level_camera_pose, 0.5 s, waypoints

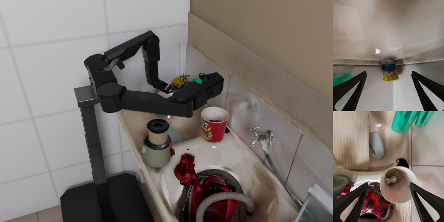R 220 872 1406, -10 92 38, 93 -5 36, 93. L 8 1083 1877, 59 62 53, -67 1 74, 99. Camera 1393, 0 56 83, 100 0 0
R555718602490592538593495536093 L502771719559562553433501574099

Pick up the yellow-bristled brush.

R519709610467584544561484577100 L502771719559562553433500574099
